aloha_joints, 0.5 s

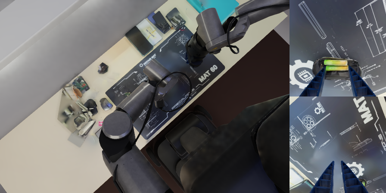R joints -74 -68 92 -112 107 -60 -83, 315 -210 106, 2 2 -100, -86 50 -1, 14. L joints -74 17 -89 -75 -113 -67 36, 328 -10 27, 2 3 -100, 46 89 3, 43. Camera 246 111 883, 8 -6 -99, -64 -76 -1
[-1.290, 0.296, -1.553, -1.317, -1.975, -1.170, 0.636, 0.43, -1.288, -1.193, 1.609, -1.949, 1.864, -1.039, -1.440, 0.14]

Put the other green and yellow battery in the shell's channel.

[-1.301, 0.289, -1.569, -1.315, -1.972, -1.167, 0.623, 0.56, -1.288, -1.193, 1.609, -1.949, 1.864, -1.039, -1.440, 0.15]
